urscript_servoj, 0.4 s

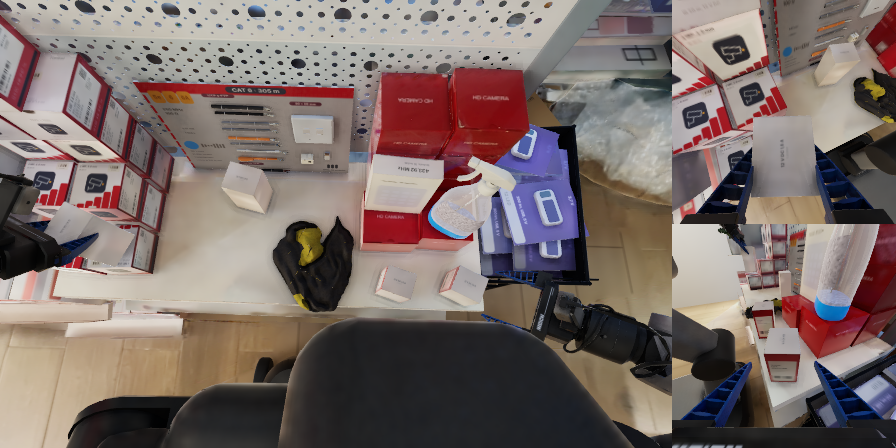R joints -31 -89 98 -80 153 70 105, 217 -308 90, 35 86 -37, 93 -38 0, 91. L joints 36 69 46 -104 -77 -69 -52, 292 494 225, 53 -24 -81, -38 -92 2, 59. Camera 145 21 838, 28 1 -96, 4 -100 0
servoj([-0.5327, -1.5559, 1.7120, -1.3956, 2.6753, 1.2234, 1.8300]) # right
rq_move(24) # right
servoj([0.6291, 1.2052, 0.8091, -1.8188, -1.3426, -1.1978, -0.9052]) # left
rq_move(106) # left

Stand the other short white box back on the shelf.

rq_move(22) # right
servoj([0.4845, 1.0729, 0.7514, -1.8818, -1.2720, -1.3343, -0.7634]) # left
rq_move(152) # left
